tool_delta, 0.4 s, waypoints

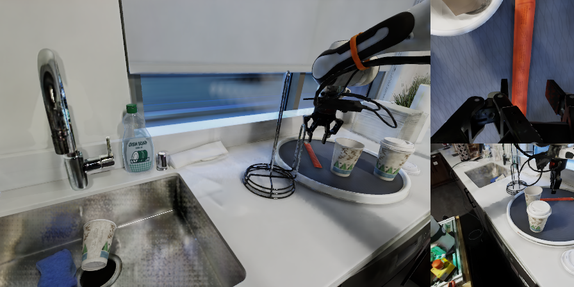R 411 304 743, 0 100 -1, -98 0 19, 44. Camera 392, 2 41 91, 100 -5 0

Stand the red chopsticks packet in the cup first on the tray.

R501501564501500501501
